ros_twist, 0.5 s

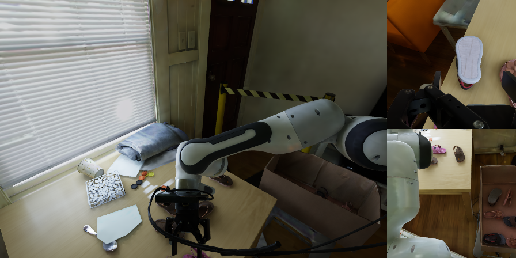R 418 561 147, -69 40 -60, 68 65 -35, 79. Camera 176 702 754, 73 -45 -52, -51 -86 3

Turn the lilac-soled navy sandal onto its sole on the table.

twist: {linear: {x: -0.001, y: -0.001, z: -0.001}, angular: {x: 0.00, y: 0.00, z: 0.00}}
gripper: {position: 0.078}
